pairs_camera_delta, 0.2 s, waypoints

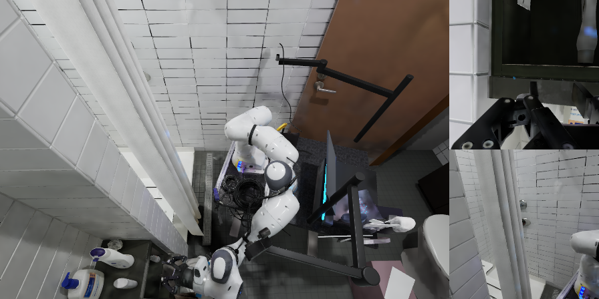R -264 506 898, -93 -5 36, -25 80 -54, 40. Camera 1120, 0 -57 -82

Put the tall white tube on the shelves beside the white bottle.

position x=-4 y=+7 z=+39 rotation rx=+0.0 ry=-0.9 rz=+1.3 grip=-1
